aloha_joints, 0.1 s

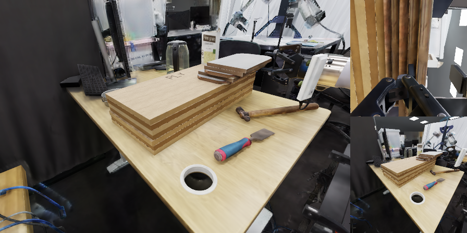R joints 0 7 -38 -164 136 93 -82, 477 -150 202, 99 11 2, -3 2 100, 55. Camera 164 513 357, 70 -51 -50, -61 -79 -4
[-0.008, 0.120, -0.660, -2.859, 2.368, 1.626, -1.423, 0.62]

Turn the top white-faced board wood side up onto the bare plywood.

[0.006, 0.172, -0.633, -2.820, 2.420, 1.635, -1.388, 0.61]
